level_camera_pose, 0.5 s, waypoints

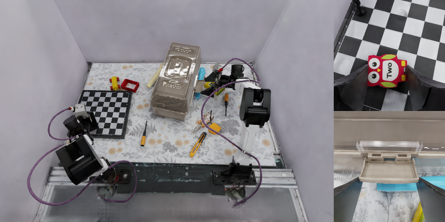R 192 843 673, -95 21 25, 25 0 97, 89. L -453 899 480, -21 47 86, 97 1 24, 60. Camera 947, -2 86 52, 100 2 0
R548711418405521525525500597089 L387725370479547586597501524060

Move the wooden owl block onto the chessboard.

R549716417405521525525500597086 L387725370479547586597501524084
